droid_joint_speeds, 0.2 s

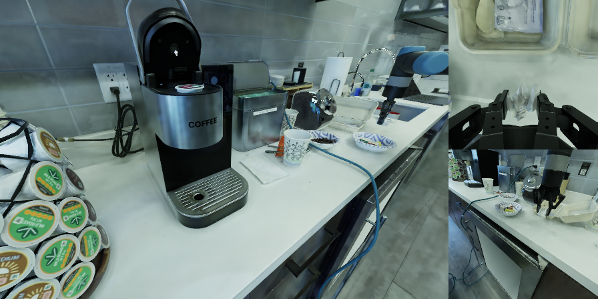R joints -227 -48 63 -104 -90 -57, 613 -468 71, -1 1 -100, 16 -99 -1, 34. Camera 364 613 353, 72 -50 -48, -57 -82 0

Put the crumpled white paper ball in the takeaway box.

[0.00, 0.01, -0.01, 0.00, 0.00, 0.00, 1.00]
